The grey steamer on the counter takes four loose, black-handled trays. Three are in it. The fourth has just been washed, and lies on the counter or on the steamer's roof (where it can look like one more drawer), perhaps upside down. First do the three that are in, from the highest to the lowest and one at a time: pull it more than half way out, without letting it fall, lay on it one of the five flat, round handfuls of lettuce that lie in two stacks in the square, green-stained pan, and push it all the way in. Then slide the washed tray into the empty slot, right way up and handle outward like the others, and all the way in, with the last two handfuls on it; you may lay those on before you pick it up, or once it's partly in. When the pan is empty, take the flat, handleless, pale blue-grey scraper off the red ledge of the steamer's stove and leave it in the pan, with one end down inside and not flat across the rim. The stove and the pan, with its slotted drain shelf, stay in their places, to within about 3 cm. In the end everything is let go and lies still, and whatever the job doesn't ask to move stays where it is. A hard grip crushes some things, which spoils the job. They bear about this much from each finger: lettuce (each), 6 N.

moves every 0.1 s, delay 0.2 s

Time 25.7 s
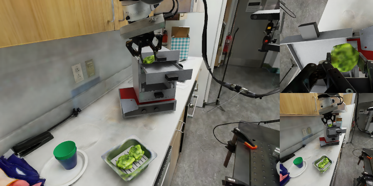C528 R510544404524593528403524502051e601455335

R519514519504494500500
R515514515505495500500
R514515514505496500500
R513515514505496500500
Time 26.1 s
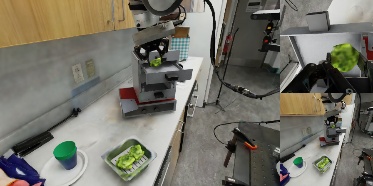C528 R517549410524593529404526496051e603455335

R508510513504497501500
R505508513504497501500
R502507512504497501500
R500507512505498501500
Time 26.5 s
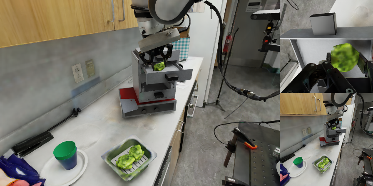C528 R521554411524592530404527494051e605454334

R500508512505498501500
R500508513505498501500
R499509513504499501500
R498507513504499502500
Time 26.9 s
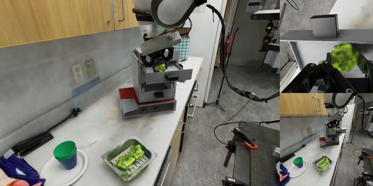C528 R522557411524592530404527493051e605454334

R497505513504499502500
R496503513505499502500
R496501512505499501500
R496501512505499501500
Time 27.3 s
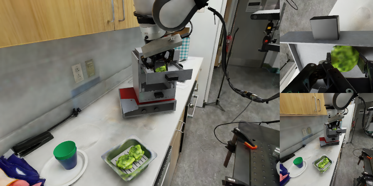C528 R523558411524592530404527492051e605454334

R496500512504500501500
R496501510503500501500
R497502507
R497503503
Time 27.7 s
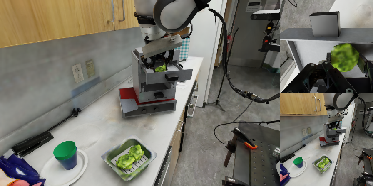C528 R522558413523592532404527492051e605454335

R497503501
R498503500
R498501499
R498500499
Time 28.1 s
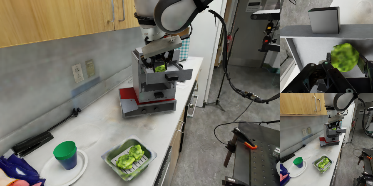C528 R522559414522591534404526492051e605454335

R498499500
R498498500
R499498501
R499498501
